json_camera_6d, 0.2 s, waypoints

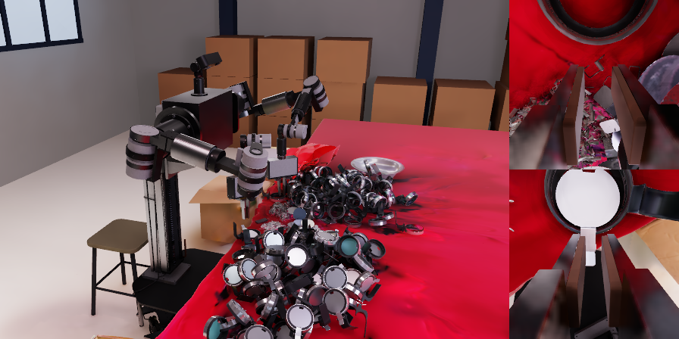R -35 181 1762, 3 98 18, -75 14 -65, 9. L 124 104 2046, 2 94 34, 94 -13 30, 14. Camera 856, 0 -94 -34
{"right": {"position": [-0.035, 0.181, 1.762], "rotation": [0.663, 0.115, -0.740, -0.748, 0.142, -0.648], "gripper": 0.009}, "left": {"position": [0.124, 0.104, 2.046], "rotation": [-0.329, -0.310, 0.892, 0.944, -0.131, 0.303], "gripper": 0.014}}

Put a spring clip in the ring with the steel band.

{"right": {"position": [-0.035, 0.181, 1.762], "rotation": [0.669, 0.115, -0.734, -0.742, 0.152, -0.653], "gripper": 0.009}, "left": {"position": [0.128, 0.109, 2.045], "rotation": [-0.356, -0.309, 0.882, 0.934, -0.140, 0.328], "gripper": 0.014}}
